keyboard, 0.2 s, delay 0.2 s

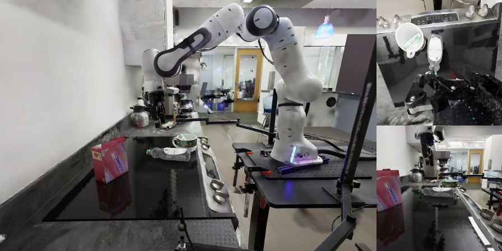R -135 237 852, 12 99 -5, -12 -3 -99, 89. Camera 433, 0 27 96, 100 0 0

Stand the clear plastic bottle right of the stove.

> a7 f12 w11 e1 l1
